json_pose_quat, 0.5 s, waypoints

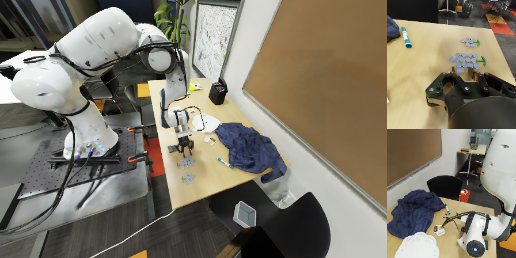R 444 -115 14, 3 -74 -67, -100 -6 1, 48. Camera 250 -507 754, 33 61 -73, 92 -37 10
{"arm": {"position": [0.444, -0.115, 0.014], "rotation": [0.284, 0.667, -0.624, 0.292], "gripper": 0.048}}

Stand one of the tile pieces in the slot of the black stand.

{"arm": {"position": [0.445, -0.115, 0.014], "rotation": [0.283, 0.667, -0.624, 0.292], "gripper": 0.008}}
